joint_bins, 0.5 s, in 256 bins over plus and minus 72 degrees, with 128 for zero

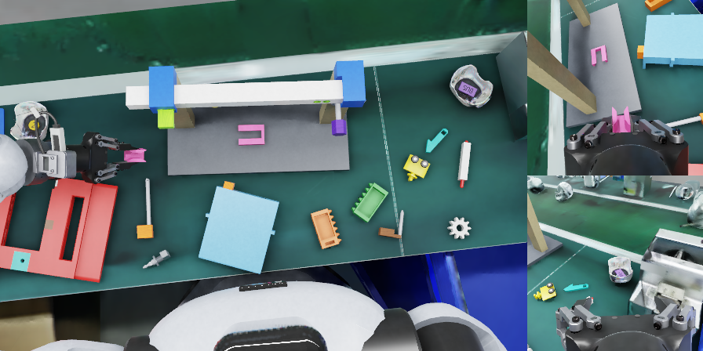R joints -107 44 87 85 27 -11 -76, 299 -577 157, 70 39 -59, 49 -87 1, 90. L joints 125 13 -64 -109 -28 -8 37, 381 217 117, 14 -59 -79, -95 15 -28, 24. Camera 120 -3 1273, 17 -2 -99, -11 -99 0

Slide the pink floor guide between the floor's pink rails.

128 128 128 128 128 128 128 255 163 153 120 134 87 116 93 0
